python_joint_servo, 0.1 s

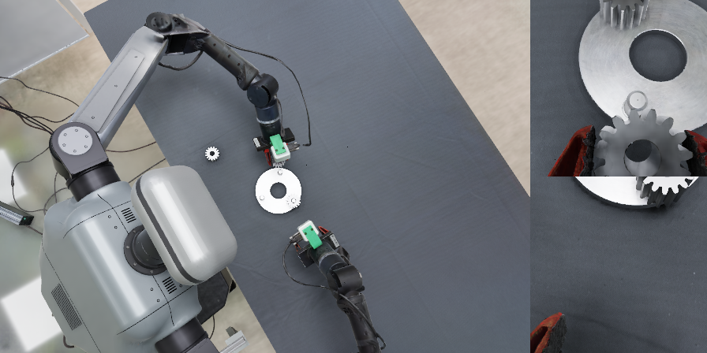R joints 17 124 -52 -14 -55 -20, 330 -168 81, -1 49 -87, 100 2 0, 70. L joints -18 143 -76 -9 49 48, 373 69 65, -18 -65 -74, -97 22 5, 42. Camera 246 -61 1231, 6 9 -99, 86 -52 0
right.servo_j([0.304, 2.173, -0.916, -0.250, -0.952, -0.346])
right.gripper.move(0.070)
left.servo_j([-0.307, 2.496, -1.327, -0.158, 0.853, 0.836])
left.gripper.move(0.042)

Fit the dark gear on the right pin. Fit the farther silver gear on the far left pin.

left.servo_j([-0.313, 2.491, -1.328, -0.169, 0.851, 0.842])
left.gripper.move(0.000)
